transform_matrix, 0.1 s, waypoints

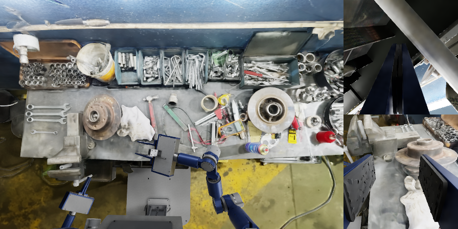R 331 41 261, 15 89 -42, 99 -17 0, 42. L 120 389 -29, 90 -26 -35, 43 61 66, 0. Camera 396 -99 1057, 11 0 -99, 2 -100 0
right matrix: 0.072 0.986 0.153 0.331 0.416 -0.169 0.894 0.041 0.907 -0.001 -0.422 0.261; gripper: 0.042
left matrix: -0.041 0.432 0.901 0.120 0.748 0.611 -0.259 0.389 -0.662 0.664 -0.348 -0.029; gripper: 0.000

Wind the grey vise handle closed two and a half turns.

right matrix: 0.071 0.986 0.153 0.331 0.416 -0.169 0.894 0.041 0.907 0.000 -0.422 0.262
left matrix: -0.045 0.433 0.900 0.119 0.740 0.620 -0.262 0.411 -0.672 0.654 -0.348 -0.031
